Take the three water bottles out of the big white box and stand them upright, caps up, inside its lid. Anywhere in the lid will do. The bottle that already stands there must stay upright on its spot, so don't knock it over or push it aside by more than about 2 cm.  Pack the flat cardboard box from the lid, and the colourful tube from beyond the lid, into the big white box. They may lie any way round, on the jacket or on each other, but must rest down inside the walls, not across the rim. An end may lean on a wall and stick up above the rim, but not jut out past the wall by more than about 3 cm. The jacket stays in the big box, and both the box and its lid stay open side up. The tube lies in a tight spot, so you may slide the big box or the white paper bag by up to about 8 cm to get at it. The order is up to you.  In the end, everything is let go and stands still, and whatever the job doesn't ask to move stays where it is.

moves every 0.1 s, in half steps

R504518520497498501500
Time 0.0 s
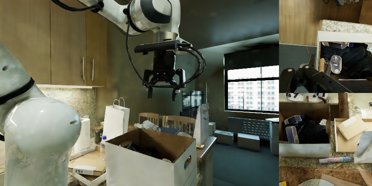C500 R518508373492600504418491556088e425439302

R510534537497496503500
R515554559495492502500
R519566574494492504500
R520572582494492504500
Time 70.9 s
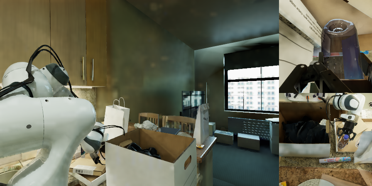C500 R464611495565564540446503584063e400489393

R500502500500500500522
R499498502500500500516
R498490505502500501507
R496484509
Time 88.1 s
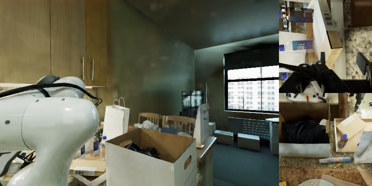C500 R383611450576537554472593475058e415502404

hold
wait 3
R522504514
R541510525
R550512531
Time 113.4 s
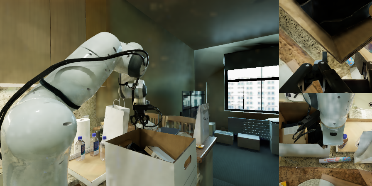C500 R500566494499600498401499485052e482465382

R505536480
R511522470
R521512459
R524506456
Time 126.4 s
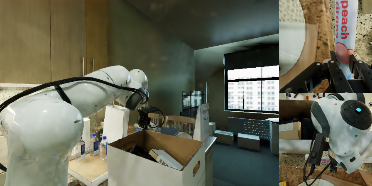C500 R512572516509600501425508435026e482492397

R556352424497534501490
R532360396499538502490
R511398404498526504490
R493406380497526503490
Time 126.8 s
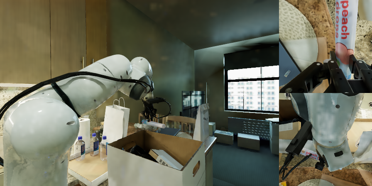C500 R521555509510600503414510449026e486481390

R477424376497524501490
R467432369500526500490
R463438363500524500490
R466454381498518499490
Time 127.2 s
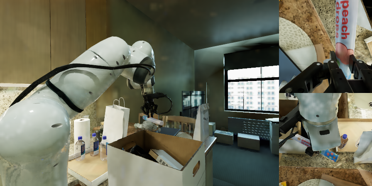C500 R519546499509600504408509461026e488467379

R463462378498518499490
R457468375498520499490
R452468369501522498490
R461472386499516497490
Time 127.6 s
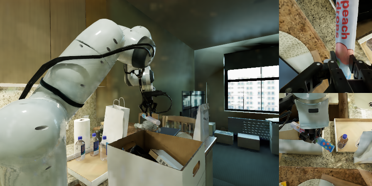C500 R516542488507600506405509471026e486456368

R460476379497518497490
R458480374497522497490
R453482367498526499490
R463486382497520497490
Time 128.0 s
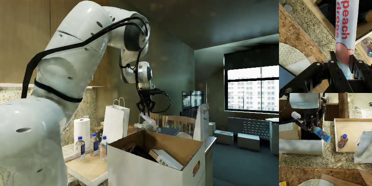C500 R511539477505600507402507481026e480447358

R466500377495524496490
R465512374495528498490
R462520371495532498490
R472544373492536499490
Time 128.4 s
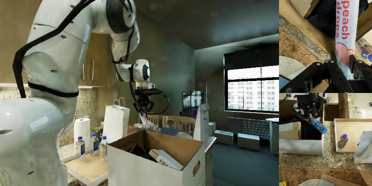C500 R506539466502600509400503494026e470440351

R483564378488540497490
R489570394488536497490
R494582416489532500490
R500590432491528500490
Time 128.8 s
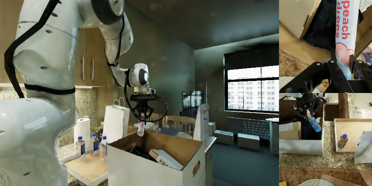C500 R505548456502600505401501511025e464437349

R503572449494520499490
R504580458494516499490
R500588465493514501490
R495572472493510501490
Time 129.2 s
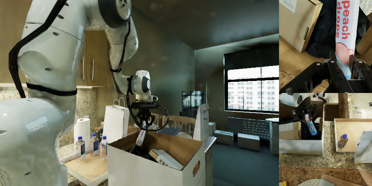C500 R507558453501600504402501521025e469439350

R494580475495508502490
R495580478495506502490
R495568478496504500490
R492564479
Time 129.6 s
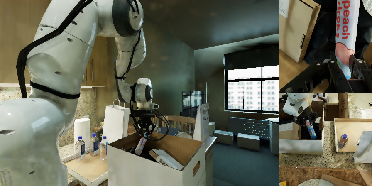C500 R507568452500600503403499524025e477443352

R494556480
R494550480495502496490
R494542480495502496490
R492534479
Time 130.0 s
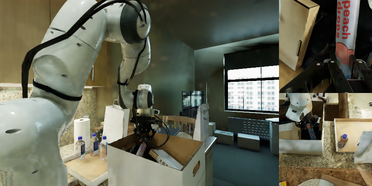C500 R507577452499600503403498525025e482447354

R494526480
R496520480
R496518479
R496518480
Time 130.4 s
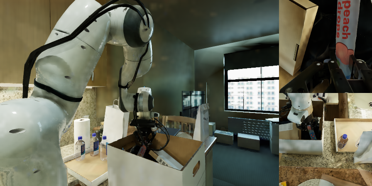C500 R507581452499600503403498526025e484448355

R496516480
R496512480
R496504480
R497500481
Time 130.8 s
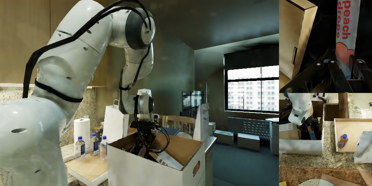C500 R507583452499600503403498526025e486449356

R497496481
R497496481
R497496481
R497496481
R497496483
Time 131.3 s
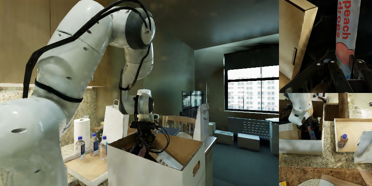C500 R507583451499600502403499525025e485449356

R497494483
R499494487
R500494491
R500496496
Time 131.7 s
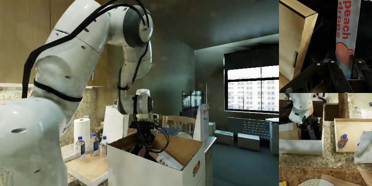C500 R506583450501600501403501525025e484448356

R501496498
hold
hold
hold
hold
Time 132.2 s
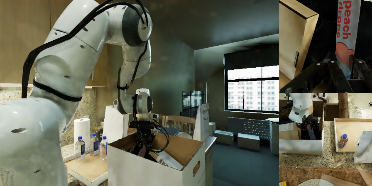C500 R506582449501600501403501525025e483448356

R500500500499500502522
R501498498500498500522
R501498498500498500522
R501498498500498500515
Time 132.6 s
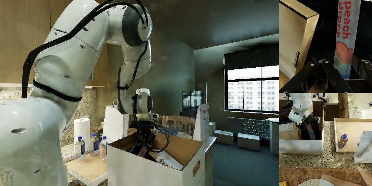C500 R506582449501600501403501525044e483447355

R501476498500498500508
R501454498
R501428498500498500509
R499408493497496501508
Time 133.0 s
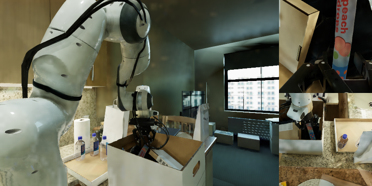C500 R507577450501600503403501526053e481445353

R500384491497496501521
R500366491496496498515
R501352492496494498529
R501346492496494498520
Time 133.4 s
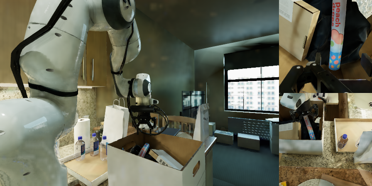C500 R506559450501600502404500526074e469439349

R503386493496494498516
R503428493499494497511
R502466495
R502486496
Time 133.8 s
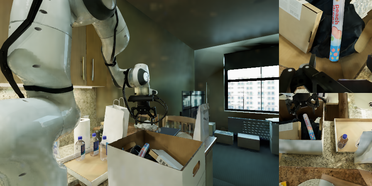C500 R506548450503600501403503526088e458436348

R502494496
R500494500
R501492503
R498492504
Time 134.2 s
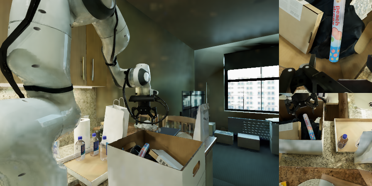C500 R507548449502600502403501524088e458436348

R498492504
R498492504
R501494503
R502496501
